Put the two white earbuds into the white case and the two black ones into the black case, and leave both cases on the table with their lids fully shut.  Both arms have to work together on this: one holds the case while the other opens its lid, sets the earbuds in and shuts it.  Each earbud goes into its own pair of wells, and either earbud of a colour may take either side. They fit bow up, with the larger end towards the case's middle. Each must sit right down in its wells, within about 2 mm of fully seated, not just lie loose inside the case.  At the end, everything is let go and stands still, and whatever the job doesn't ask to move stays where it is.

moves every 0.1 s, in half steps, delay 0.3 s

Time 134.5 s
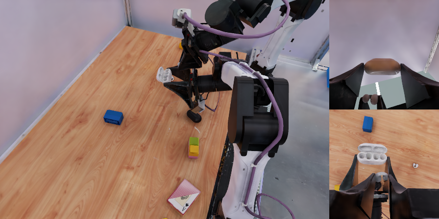C552 R510610380419557512510493599026 L503625379404526512486494401068

R475458510488512523500 L501494502
R480460511489510522500 L500496500
R483462514491510520500 L499496498
R483464514490510519500
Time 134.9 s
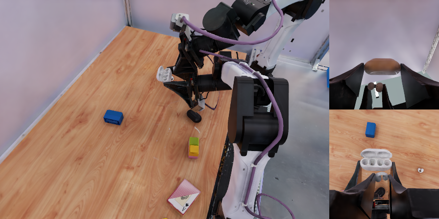C552 R507611380416554511511496599026 L503624380404525513486497401068

R487466513493510516500
R489476506494508512500
R493488501495504507500
R496498498
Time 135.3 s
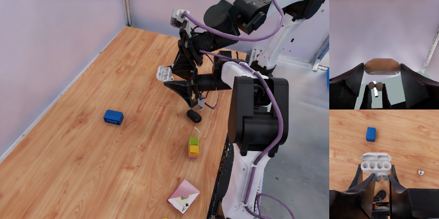C552 R506607381414549512514500599026 L503624380404525513486497401068

R500502497
R502504499
R502506499
R502506499
